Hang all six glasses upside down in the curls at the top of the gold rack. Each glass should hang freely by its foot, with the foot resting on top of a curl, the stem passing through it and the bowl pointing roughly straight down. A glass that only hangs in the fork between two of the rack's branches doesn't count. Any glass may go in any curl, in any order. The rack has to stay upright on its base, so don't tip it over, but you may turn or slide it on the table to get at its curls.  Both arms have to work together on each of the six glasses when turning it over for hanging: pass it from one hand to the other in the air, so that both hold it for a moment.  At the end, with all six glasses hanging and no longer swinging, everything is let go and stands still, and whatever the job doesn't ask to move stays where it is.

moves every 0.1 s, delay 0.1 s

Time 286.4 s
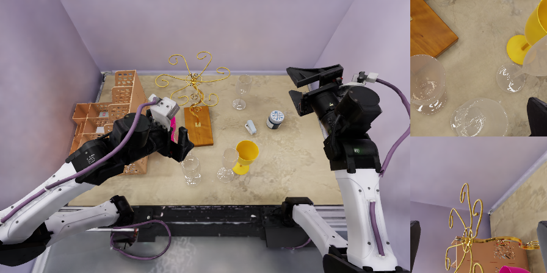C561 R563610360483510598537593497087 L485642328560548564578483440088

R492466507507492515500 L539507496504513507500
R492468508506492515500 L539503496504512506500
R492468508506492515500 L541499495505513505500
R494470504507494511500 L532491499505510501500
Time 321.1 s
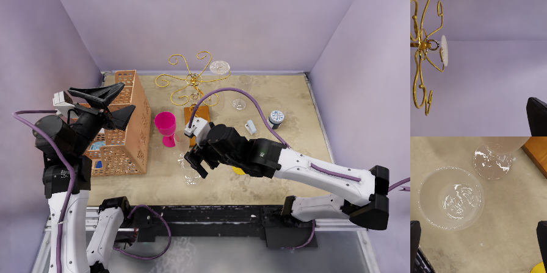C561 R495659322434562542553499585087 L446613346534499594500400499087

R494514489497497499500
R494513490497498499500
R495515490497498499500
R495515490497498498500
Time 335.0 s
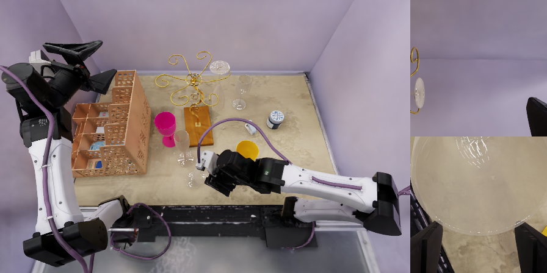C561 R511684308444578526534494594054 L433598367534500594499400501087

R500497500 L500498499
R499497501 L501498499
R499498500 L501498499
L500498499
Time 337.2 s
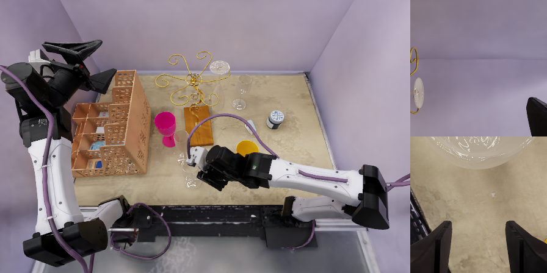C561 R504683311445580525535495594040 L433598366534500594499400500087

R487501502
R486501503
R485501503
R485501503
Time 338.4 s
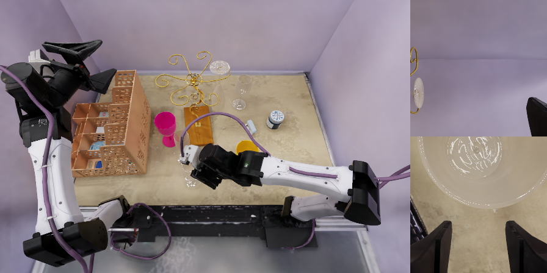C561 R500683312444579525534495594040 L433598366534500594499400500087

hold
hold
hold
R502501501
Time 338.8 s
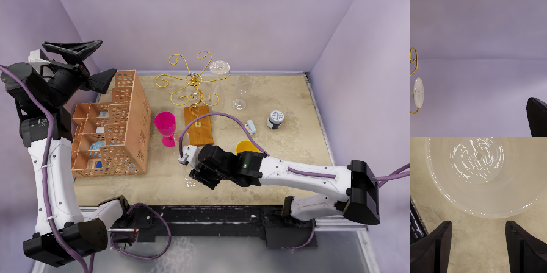C561 R498683312443578525534495594040 L433598366534500594499400500087

R502501501
R502501501
R502501501
R502501500
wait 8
R501501500500500500540
R501501500500500500540
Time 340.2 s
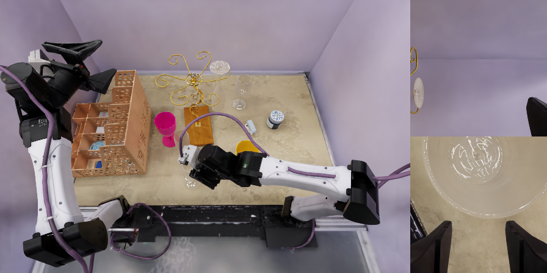C561 R498683312443578525535495594045 L433598366534500594499400500087

R501501500500500500536
R501501500500500500509
R501501500500500500506
hold
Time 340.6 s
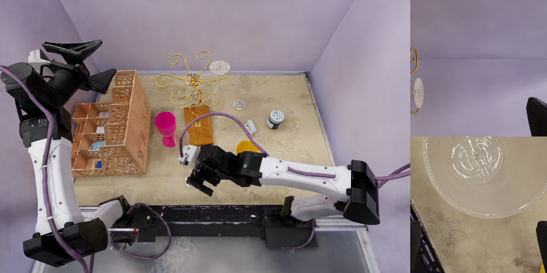C561 R498683312443578525535495594086 L433598366534500594499400500087

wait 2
R500507502499501501500
R498512504499503502500
R491510508500505509500
R484503510502507516500
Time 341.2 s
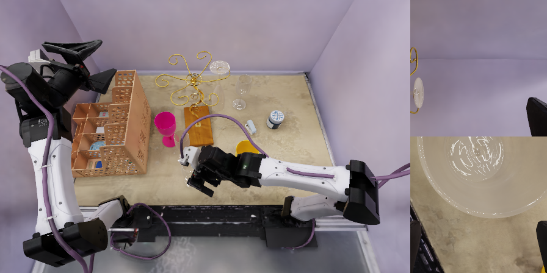C561 R499686312444579525535495594086 L433598366534500594499400500087

R478501514502508518500
R475498517503509519500
R465483521504506518500
R459474522504504516500
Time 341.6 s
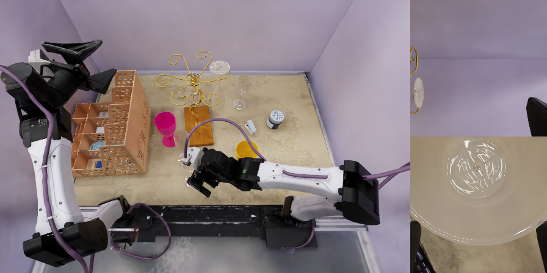C561 R496689313437572529541499591086 L433598366534500594499400500087

R462476520503502511500
R465478517502501509500
R475482513502500507500
R483487509501500505467
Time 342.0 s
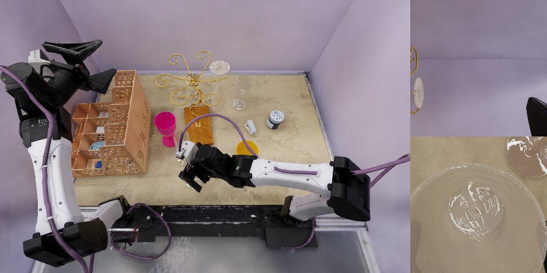C561 R488686317433567532542500591086 L433598366534500594499400500087

R488490506501500504467
R489489505501500504476
R489490505501500504487
R489490505501500504487
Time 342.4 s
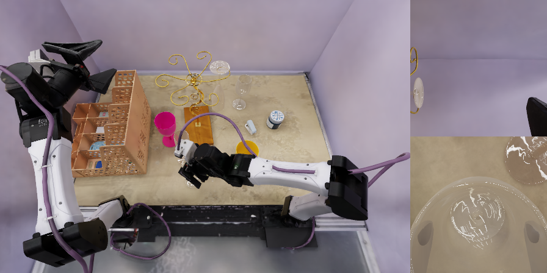C561 R487686318432566532543500590068 L433598366534500594499400500087

R490490505501500504487
R492491502501500504490
R494492499501499504490
R496495496
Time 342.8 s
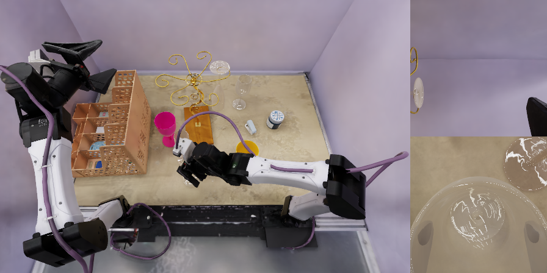C561 R485685319432565532543500590068 L433598366534500594499400500087

R497497494500498501490
R498495495
R499492496
R499489496
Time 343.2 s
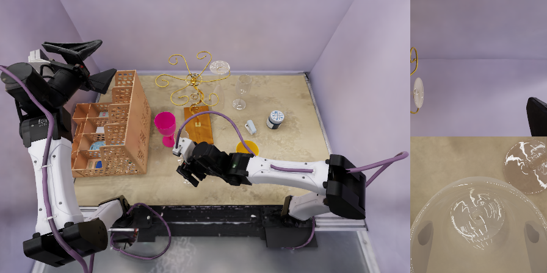C561 R485684319431565533543500590068 L433598366534500594499400500087

R501488496
R502492495
R504495495
R504497494
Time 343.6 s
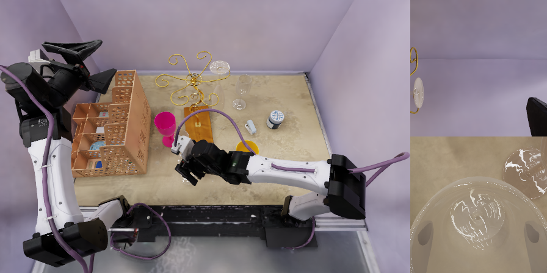C561 R484682320430564533543500590068 L433598366534500594499400500087

R504497495
R503496495
R503496495
R502496495
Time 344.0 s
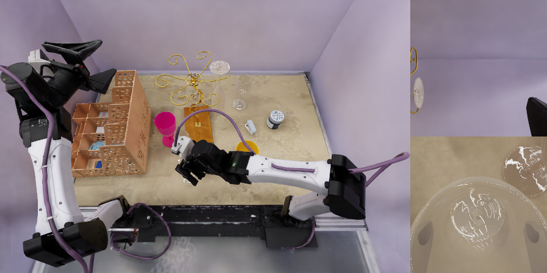C561 R484682319431565533543500590068 L433598366534500594499400500087

R501495496
R500494497
R499496498
R499498499
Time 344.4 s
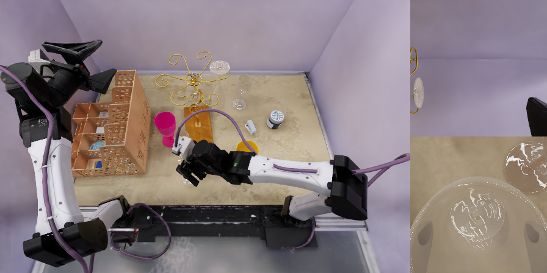C561 R485681319431565532542500591068 L433598366534500594499400500087

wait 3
R500494500 L501504495
R500487500 L501508489
R501473500 L502514481
R501461500 L502521476
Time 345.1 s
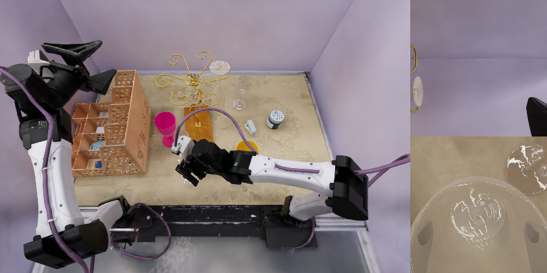C561 R485679318431565532542500591068 L434598364534499594499400499087

R503467499 L500519482
R504466500498503503490 L499520483
R507470500495506504490 L499522483
R507478500494506503490 L498524487
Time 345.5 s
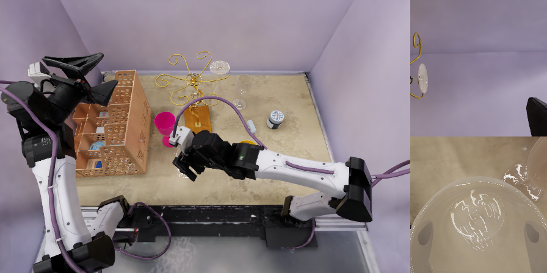C561 R483666319428561533542501591068 L435601357534498594500400498087

R504474503493510508490 L500524483
R503474506491513513490 L502523481
R502474508489516516490 L505528479
R501472511489517519490 L508529477
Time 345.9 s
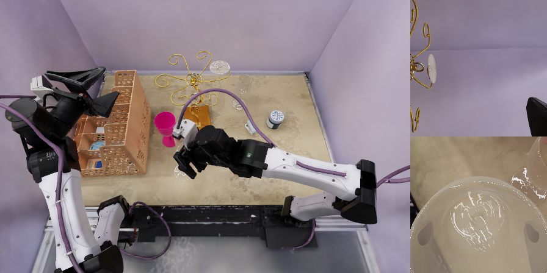C561 R484658318425557534548511587068 L436605350533498594500400497087

R499471514489519521490 L514525486497501499500
R497470517490520523490 L517523495496500498500
R497472517490520523490 L516518506495500497500
R497475518490520523490 L512519513494498497500
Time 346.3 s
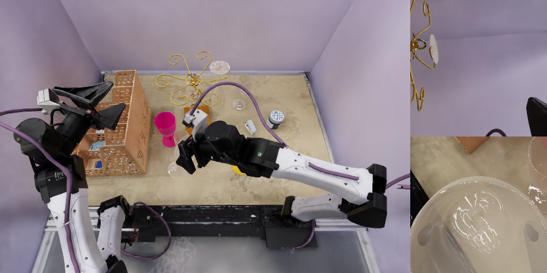C561 R484648319421547539556529578068 L443608342537494593502400493087

R498479519489520523490 L503516514494494498500
R499481520489520522490 L499515514495493498500
R499481521489520523490 L496515513495494499500
R500480521489521523490 L494515511495494499500
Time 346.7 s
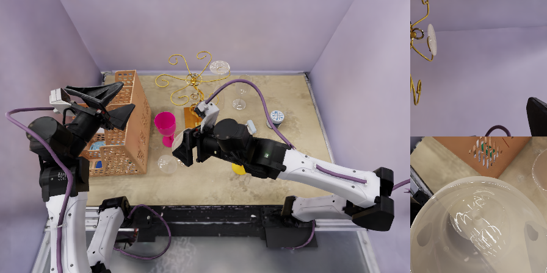C561 R483641321419536547559548565068 L447609343538495592500400494087

R500479521489521524490 L493515510495495499500
R501479521489521524490 L494515509495496500500
R501479521489520525490 L495515508496497500500
R502480521489520525490 L495515508496498500500
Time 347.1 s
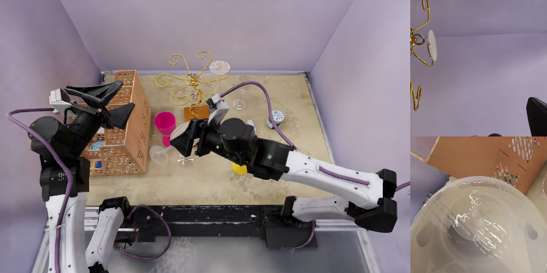C561 R483634325422526556557565550068 L447609344536495593500400495087

R502480521489520525490 L496513507496498500500
R503479520490520525490 L498508505
R503479519490519525490 L499503503
R503480518490519525490 L499502502
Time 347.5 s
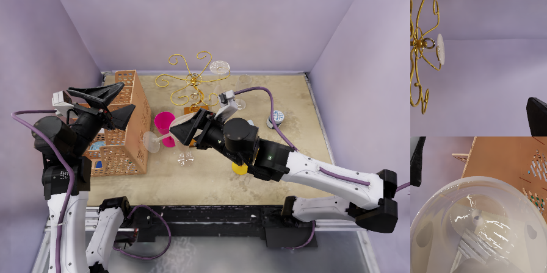C561 R483627329427516567549581534068 L446612345534498594500400498087

R503481518489518526490
R503482518489518526490
R503483518489518526490
R502485518490518524490
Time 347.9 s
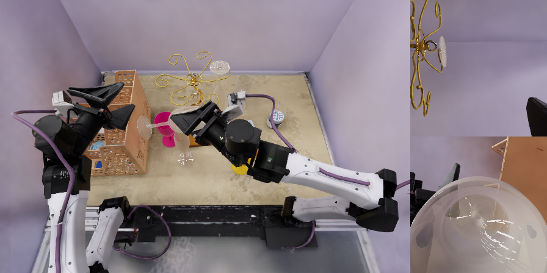C561 R484620332435507575533592520068 L446612346534499594500400499087

R501491516492514518490
R500493516493513516490
R500493515494512515490
R499490513495511515490
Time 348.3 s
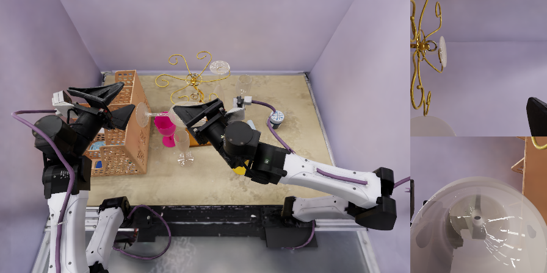C561 R485617334443504582519598509068 L446612346534499594500400499087

R498490512496510514490
R499490512496510514490
R499491512496510514490
R499493511496509512490
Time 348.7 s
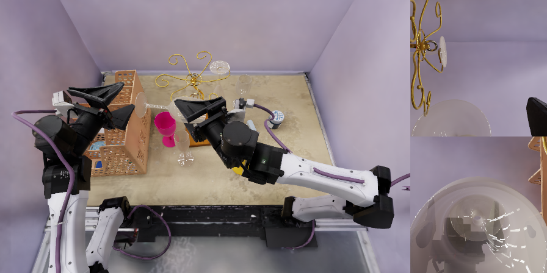C561 R486613336449501586509600504068 L446612346534499594500400499087

R498497509497507509490
R498500507498505506490
R497502506499504504490
R496503506499503502490
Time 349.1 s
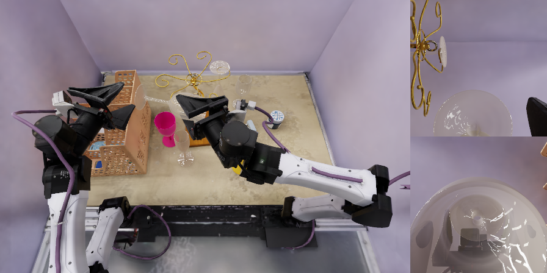C561 R486611337453499588501600501068 L446612346534499594500400499087

R496504505499503501490
R496504505
R498503503
hold
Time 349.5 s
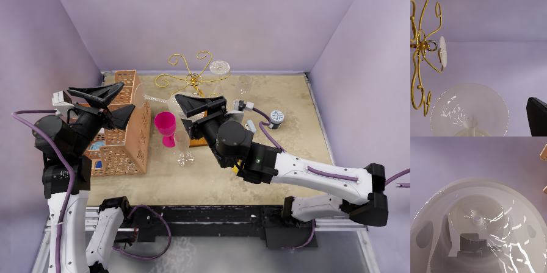C561 R485613339455500589501600500068 L446612346534499594500400499087

R501498500
R501498500
hold
hold
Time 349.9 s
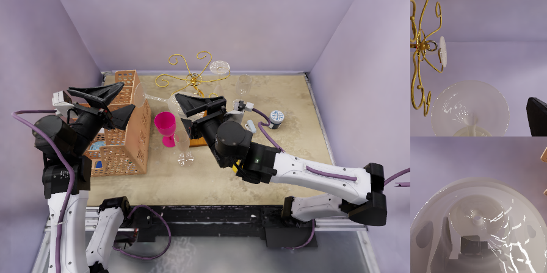C561 R485612339455499589500600501068 L446612346534499594500400499087

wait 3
L504498503
L508497507501501500500
L513497507
L514495507
L508493504503498500500
L505491502504496500500
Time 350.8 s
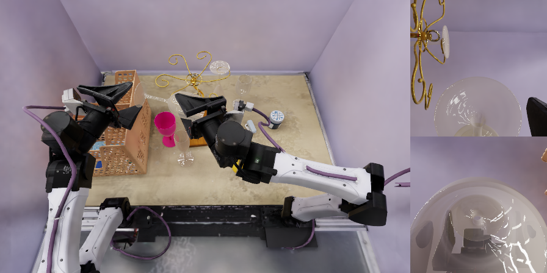C561 R485612339455499589500600501068 L451614347539501592500400501087

L502491502504496500500
L504492502504496500500
L504492501504497500500
L503493501503497500500
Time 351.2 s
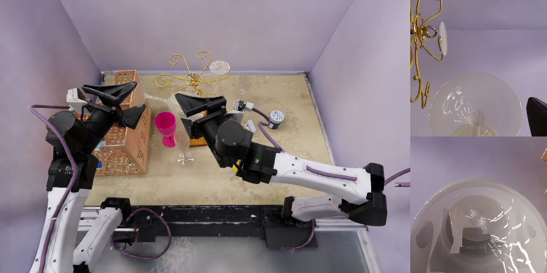C561 R485612339455499589500600501068 L454613347539500592500400500087

L503494501503497500500
L503494501502497500500
L502494501502497500500
L498494502502497500500
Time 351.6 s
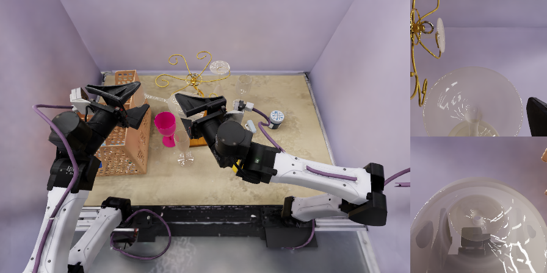C561 R485612339455499589500600501068 L456613347539499592499400500087

L496494502502496500500
L496494501503497500500
L497494500503497500500
L497494500503497500500
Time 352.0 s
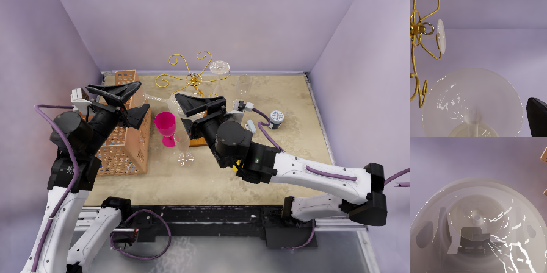C561 R485612339455500589500600500068 L456613347538500592499400500087

L498494500502498501500
L499495499
L499495499
L500495498
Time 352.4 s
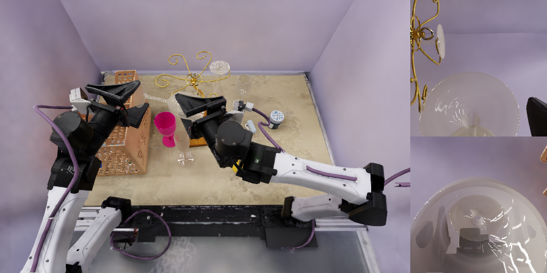C561 R485612339455500589500600500068 L455613348536499593500400499087

L500495498
L500495498
L500495498
L500495498
L501496498
L501498498
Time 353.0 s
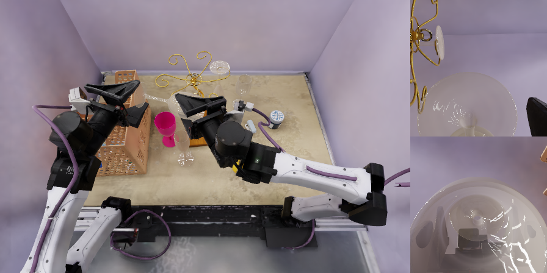C561 R485612339455500589500600500068 L455612347536498593500400498087

hold
hold
hold
hold
L500501500500501500467
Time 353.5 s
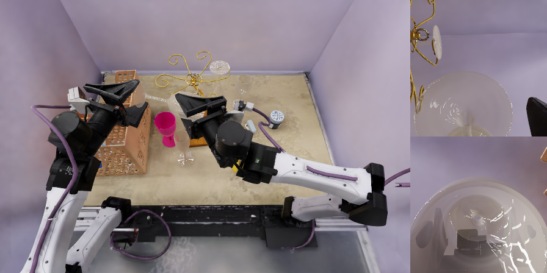C561 R485612339455500589500600500068 L455611347536498593500400497087

L500501500500500500467
L501501500500500500476
L501500500500500499485
L500500500500500499485
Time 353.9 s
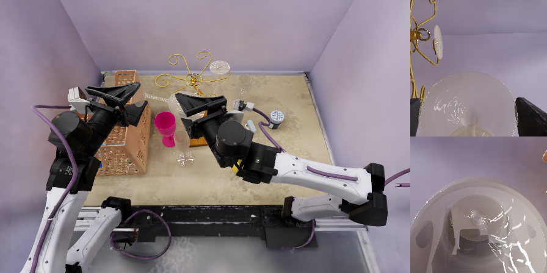C561 R486612339455499589499600500068 L455612347536498593501400498069

L500500500500500499485
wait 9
R500501500500500500520
R500501500500500500520
R499501500500500500518
hold
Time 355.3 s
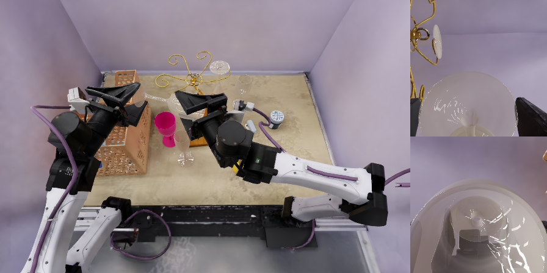C561 R486612339455499589499600500086 L455611347536498593500400497069

L500502502
L500501501
hold
R504502494 L497499502
